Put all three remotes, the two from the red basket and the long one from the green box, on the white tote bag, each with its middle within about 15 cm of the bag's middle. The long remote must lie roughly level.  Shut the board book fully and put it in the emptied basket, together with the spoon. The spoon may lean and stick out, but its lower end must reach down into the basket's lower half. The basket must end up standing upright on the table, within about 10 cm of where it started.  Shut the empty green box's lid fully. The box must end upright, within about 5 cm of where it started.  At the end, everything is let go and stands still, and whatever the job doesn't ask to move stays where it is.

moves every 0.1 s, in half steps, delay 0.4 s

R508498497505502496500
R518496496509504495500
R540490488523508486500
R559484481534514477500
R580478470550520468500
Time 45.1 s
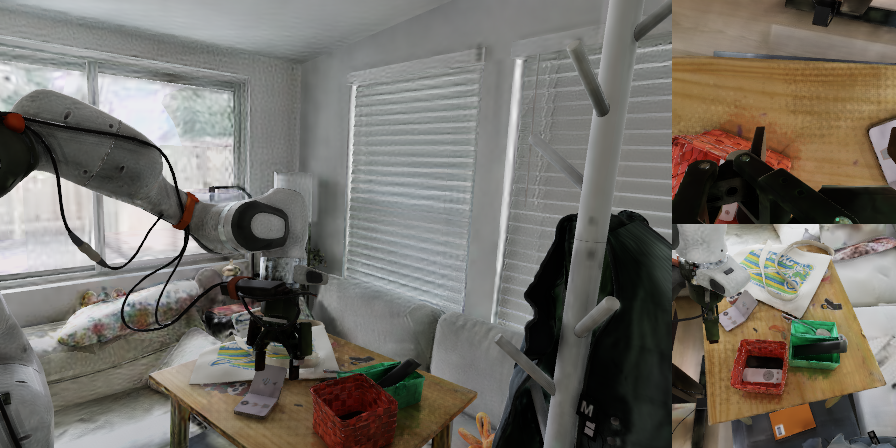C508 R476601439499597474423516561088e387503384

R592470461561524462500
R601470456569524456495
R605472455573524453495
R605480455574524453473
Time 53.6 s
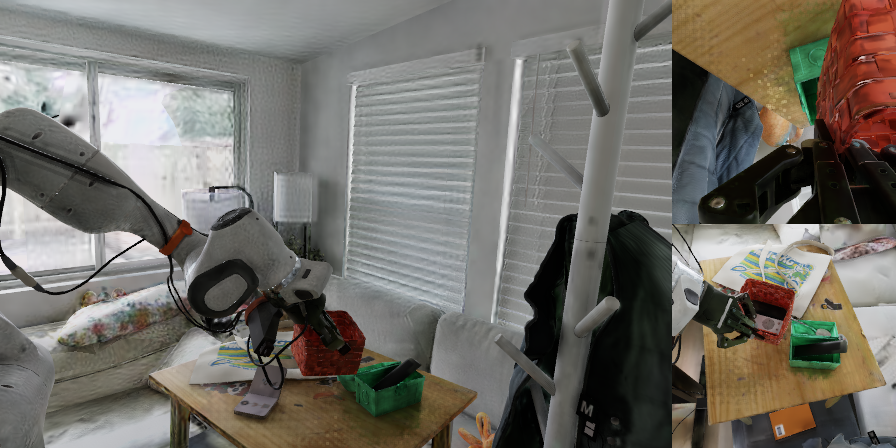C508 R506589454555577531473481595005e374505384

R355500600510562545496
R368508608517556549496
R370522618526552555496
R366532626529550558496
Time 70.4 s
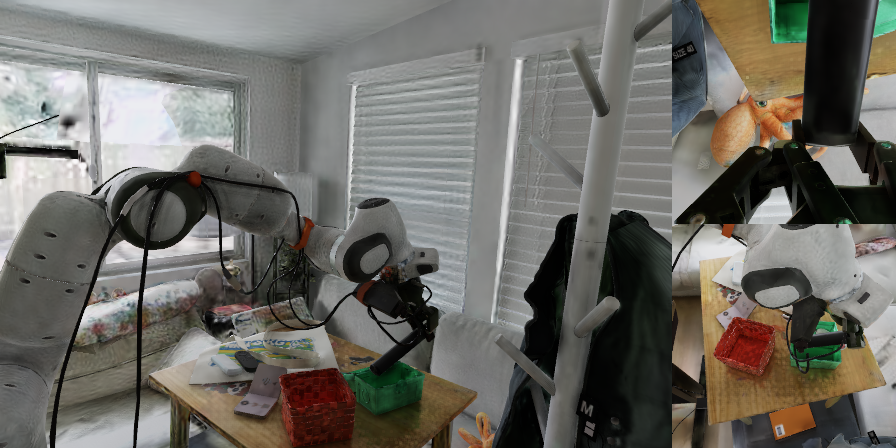C508 R555596489541588524448501585038e431517410

R494492494
R495498498
R496502501
R497504503
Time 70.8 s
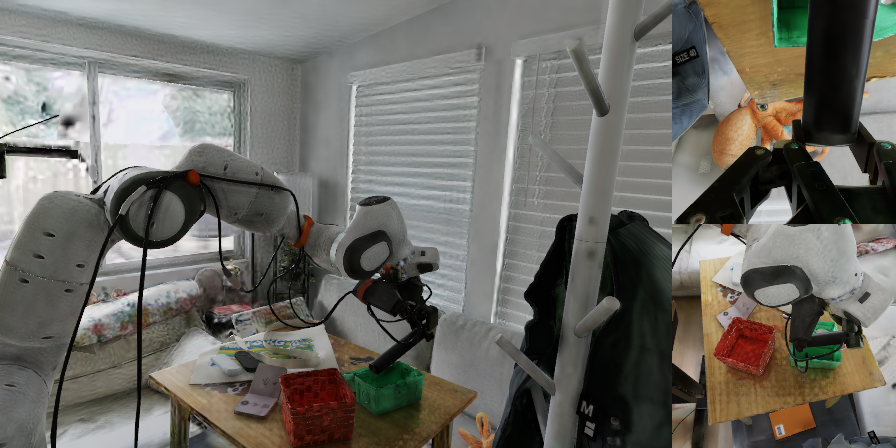C508 R555595488540589523448501585038e431517410

R497506503
R497506503
R497506503
R499504503
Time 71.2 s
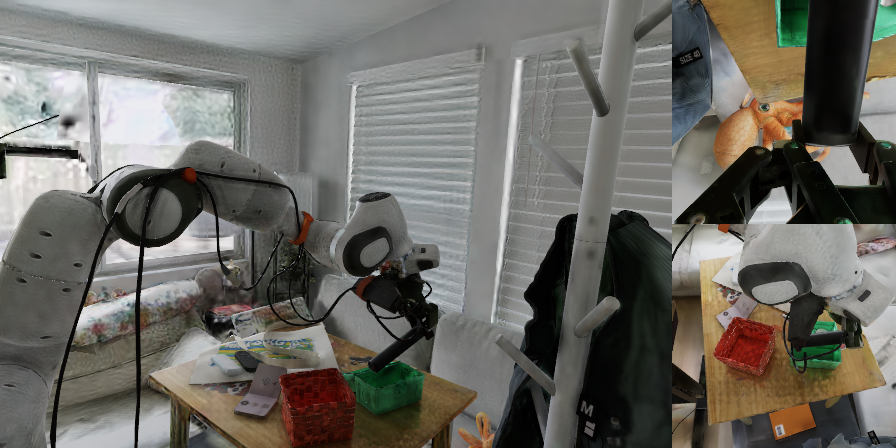C508 R554594487539589523448501585038e430516409

hold
hold
hold
hold
R493500505501504502490
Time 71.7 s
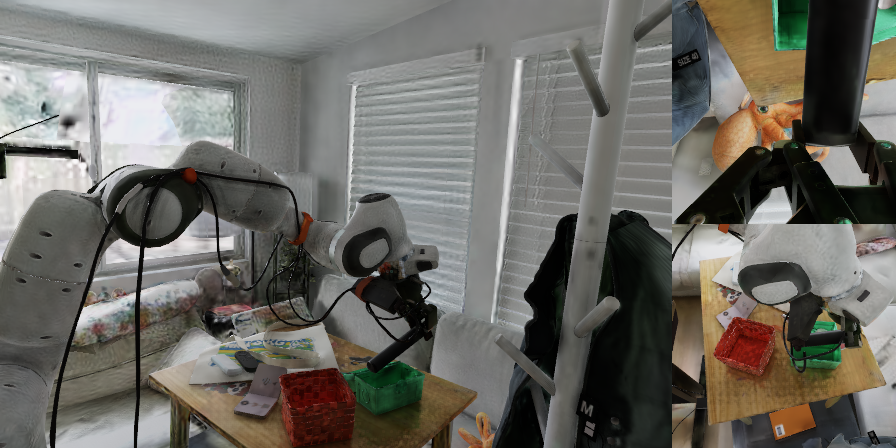C508 R554594487539589523448501585038e430516409

R484500510501510504490
R459498523501526510490
R437498533499540515490
R405496550497558522490
R388490556494572525490
R381494565494580525490
R383498571492582526490
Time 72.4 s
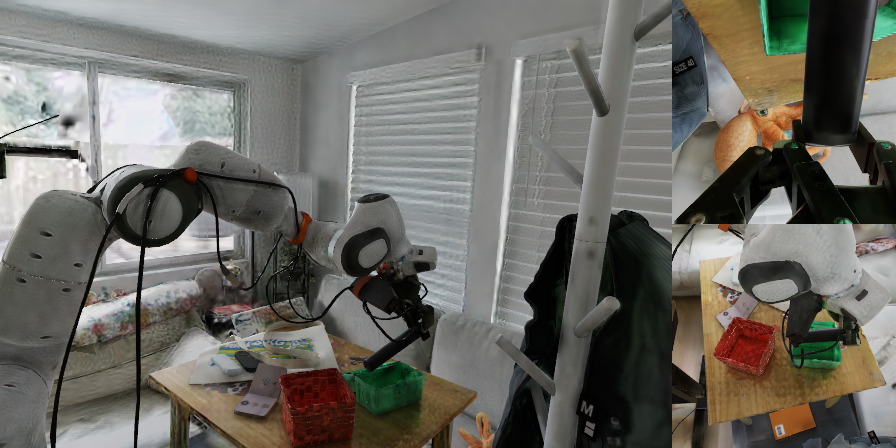C508 R551595489537590523452497588038e429516410

R392514578493580522490
R401528586492576520490
R410548600491572518490
R416562610491568516490
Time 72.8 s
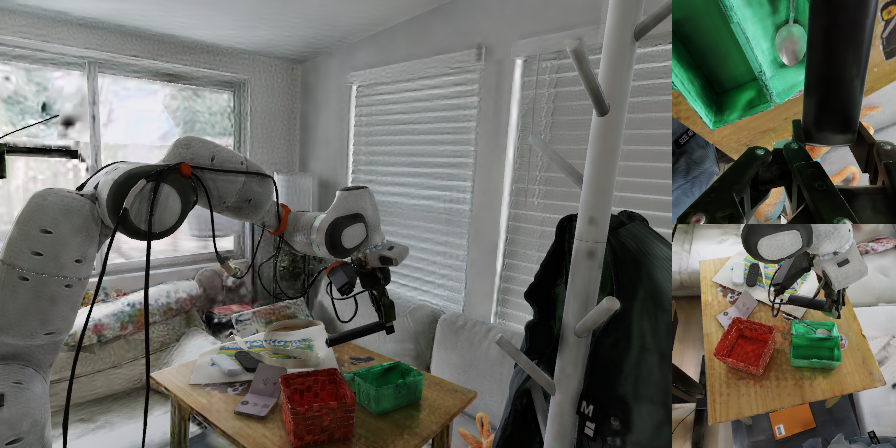C508 R535596499529595514478492597038e425515413

R425570611491562516490
R432574609492558513490
R450574592495548510490
R463572575497540510490
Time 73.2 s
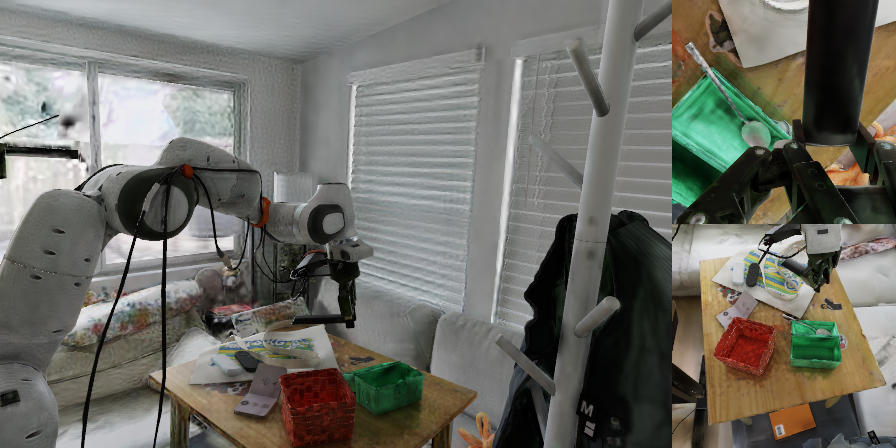C508 R512600514516599504519493598038e423518421

R483566548498528505490
R496562531497520503490
R505554520498514501490
R508548516499512498490
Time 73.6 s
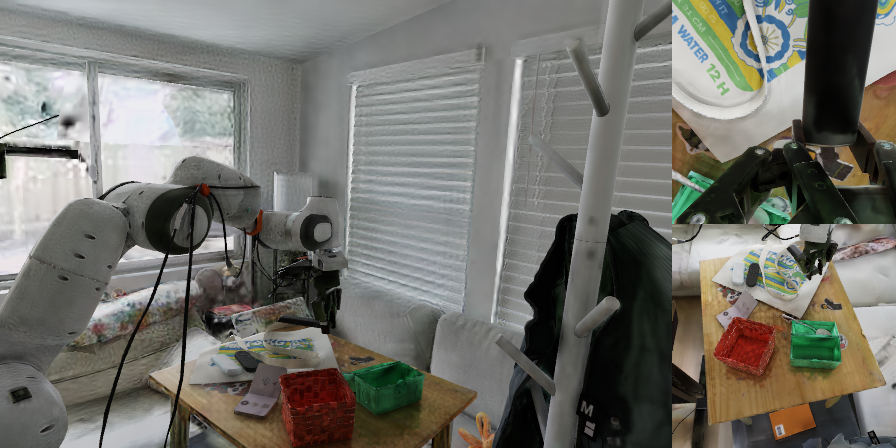C508 R499611528508600498542498591038e425525431

R510538518501510496490
R510530516501508496490
R509522514501508496490
R509514514501508496490
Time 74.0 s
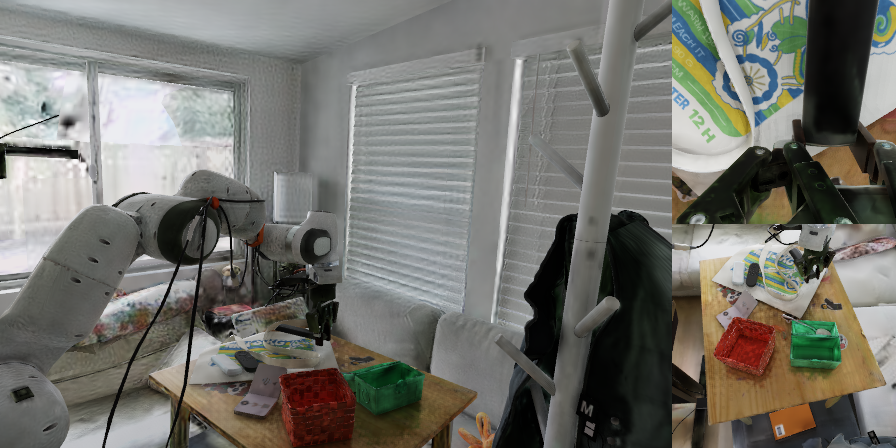C508 R496621531504600496548501588038e427530435

R509510514501508496490
R509508514501508496490
R509506514501508496520
R509506514501508496520
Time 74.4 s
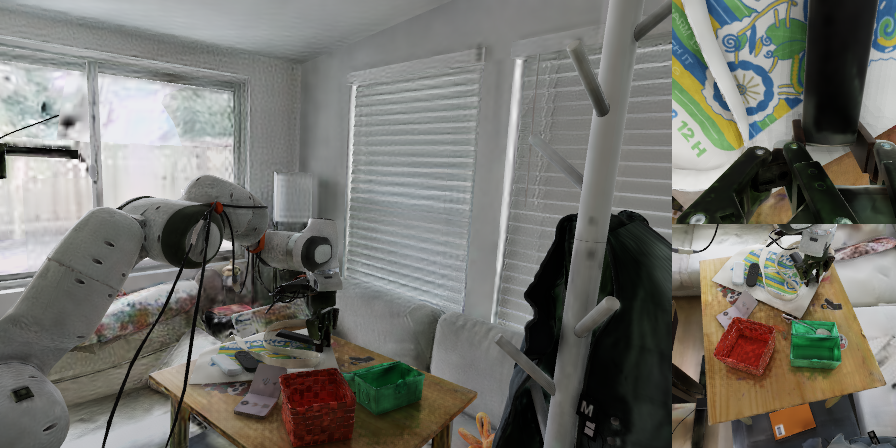C508 R497625531504600496548502588038e428531437

R509506514501508496520
R508506512501506496514
R508506510499504496505
R506504504
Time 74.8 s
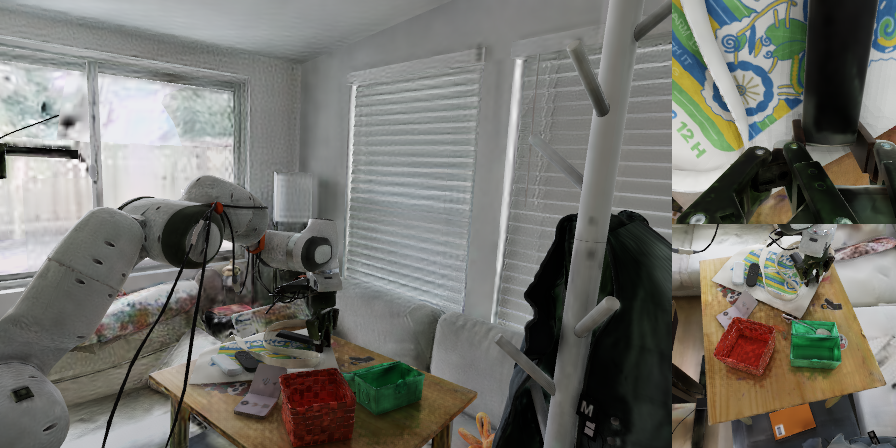C508 R497625531504600496549502587041e428531437

R506502500
R505502496
R502502495
R502502495
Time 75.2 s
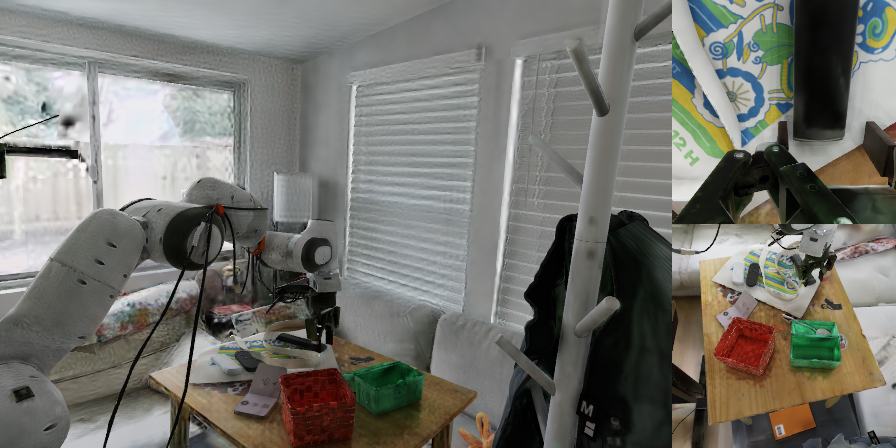C508 R497626533505600497551500586058e428532437

R502502493
R502502493
R502502493
R500502494
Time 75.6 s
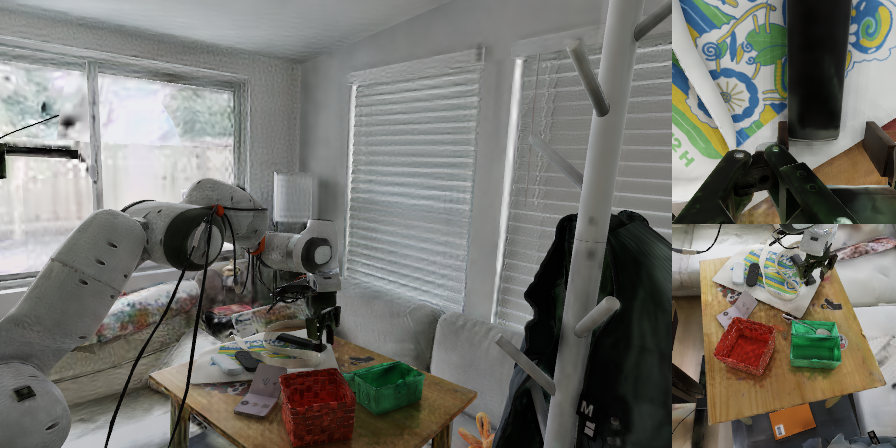C508 R497626534505600497552500586058e428533438

R501502496
R499502496
R499500496e492498503
R499492496
R497484497
R491464499
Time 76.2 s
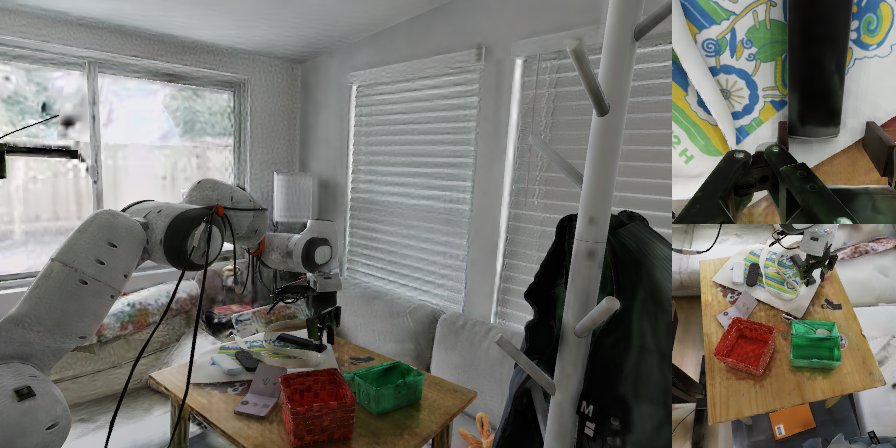C508 R498626533506600496552500586058e428533438

R487444500
R469422492503502503500
R454408482506504504500
R420410460506508504490
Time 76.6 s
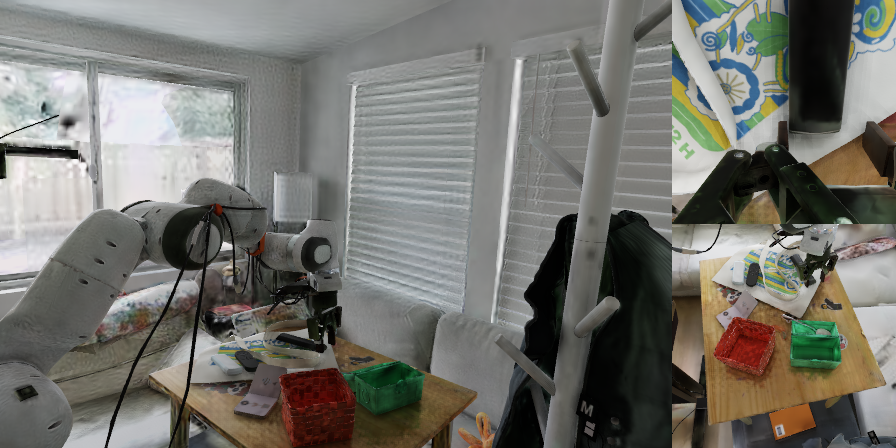C508 R499626533507600495552501586058e427533439

R390418439506512506490
R354440416505518509479
R331456398508520510487
R318472388509522507476
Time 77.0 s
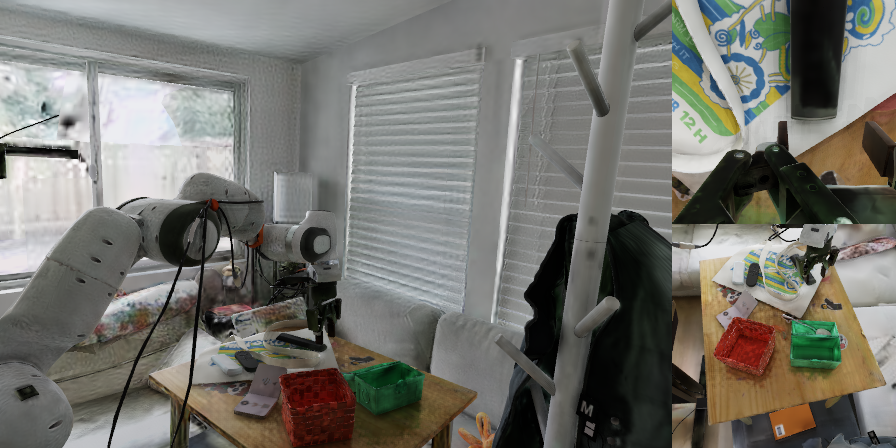C508 R498620533508600494552501585058e426531438

R317482384511522507486
R316494382513522506480
R320502385513520506488
R327508389512520504485
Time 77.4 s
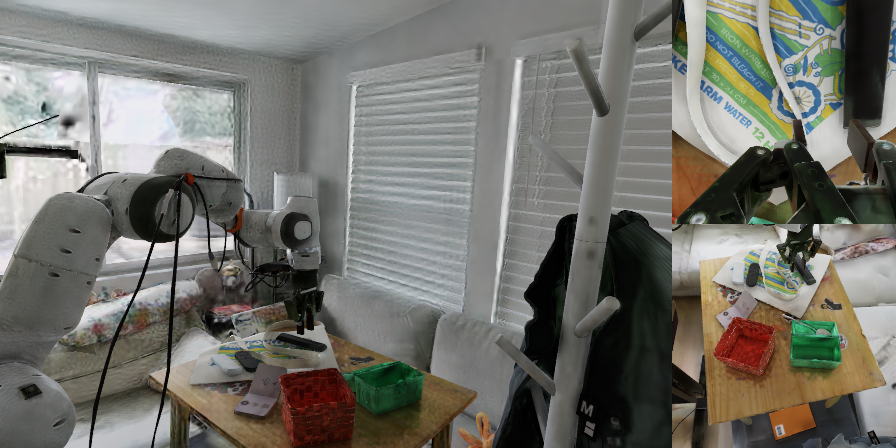C508 R482611524505600493559502580036e416519428

R335514393514518504491
R357514406513516502486
R376512419513514502493
R408506437513512502494
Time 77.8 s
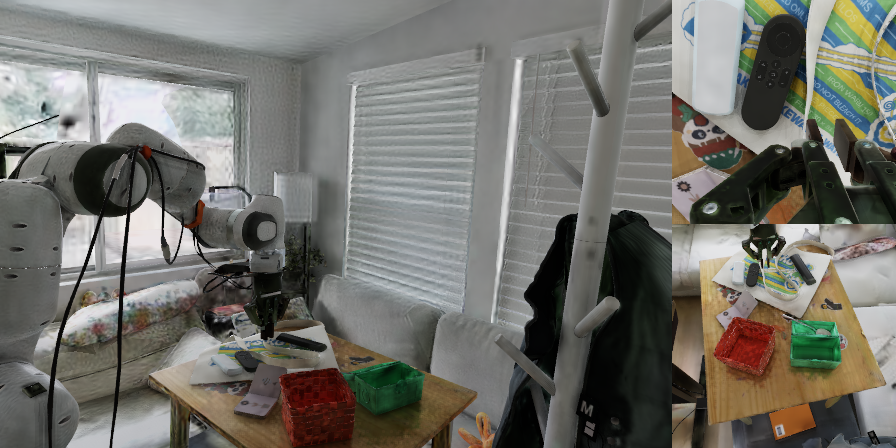C508 R458611510502600494567503574016e404508412

R431500454513510502500
R457496473511506500500
R471494485511504500500
R479494495511504500500
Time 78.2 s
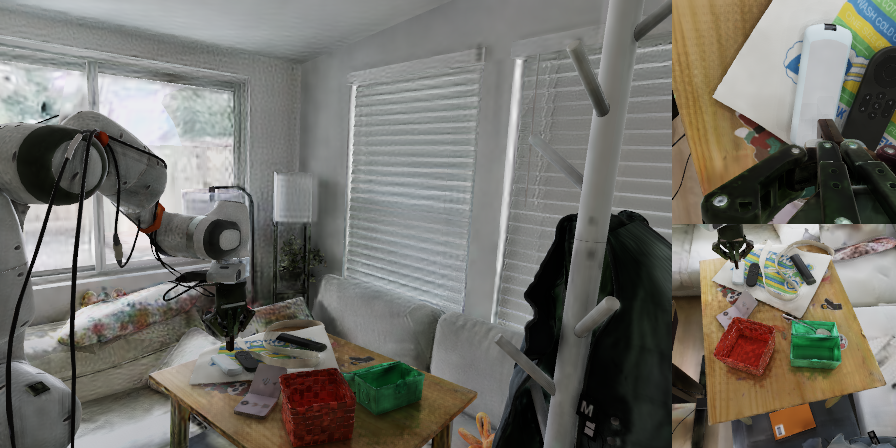C508 R441614499501600494572503570001e395504400

R481494500511504500500
R481494500509502501500
R481494500509502501500
R485492499507502502500
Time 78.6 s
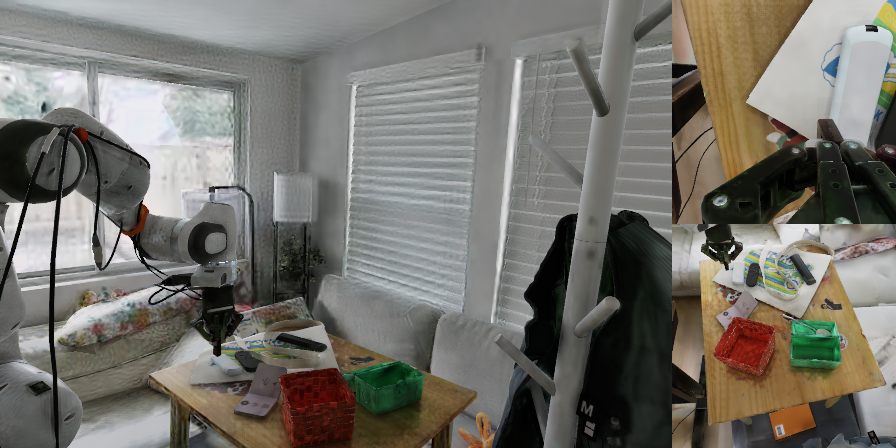C508 R435614493501600495574503568001e391503393

R490494497
R497496497
hold
R504502499
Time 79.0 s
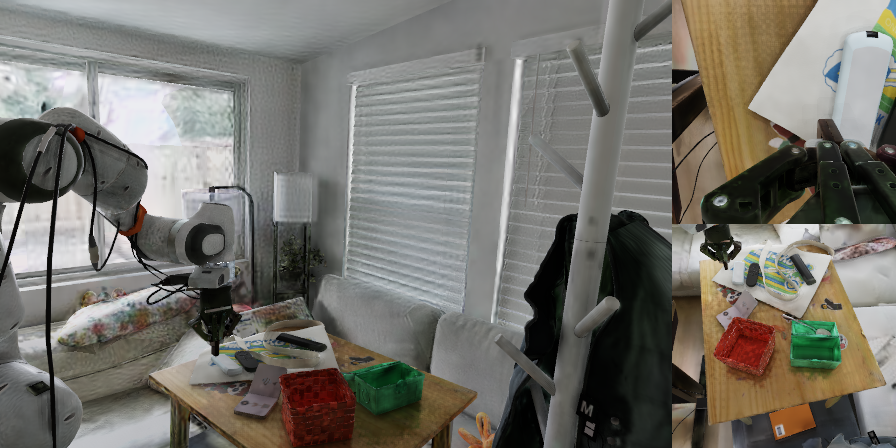C508 R434614494500600497574502567001e391503392

R504502501
R505502502
R503502503
R501502504
